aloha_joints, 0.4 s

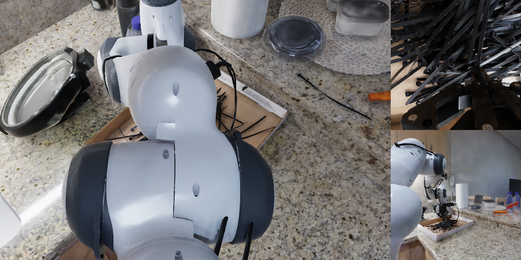R joints 24 43 10 -83 -9 128 -34, 615 386 40, 1 0 -100, -95 31 -1, 4. Camera 98 12 861, 49 28 -82, 50 -86 0
[0.427, 0.758, 0.173, -1.452, -0.164, 2.228, -0.590, 0.04]

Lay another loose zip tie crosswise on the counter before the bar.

[0.399, 0.643, 0.186, -1.488, -0.146, 2.140, -0.636, 0.00]
